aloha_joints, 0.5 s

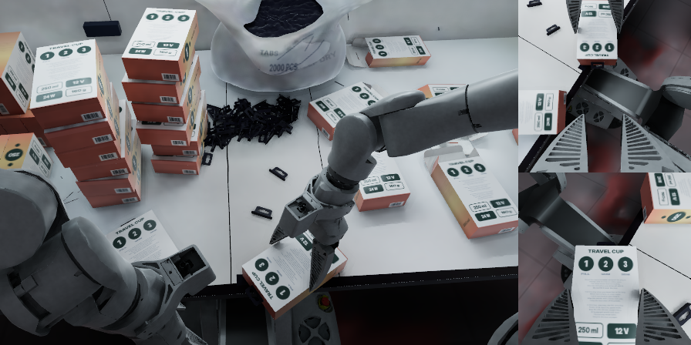R joints 38 -46 -148 -121 39 -8 43, 343 -107 62, -18 29 -94, 85 53 -1, 116. L joints -60 51 139 -163 -144 34 41, 201 90 160, 11 -17 -98, -85 -52 -1, 60. Camera 16 -10 804, 61 -5 -79, -8 -100 0
[-1.040, 0.882, 2.428, -2.849, -2.519, 0.599, 0.708, 0.50, 0.669, -0.803, -2.588, -2.110, 0.675, -0.148, 0.752, 0.96]

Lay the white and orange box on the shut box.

[-1.043, 0.885, 2.428, -2.850, -2.523, 0.599, 0.705, 0.49, 0.689, -0.774, -2.544, -2.124, 0.731, -0.183, 0.765, 0.93]
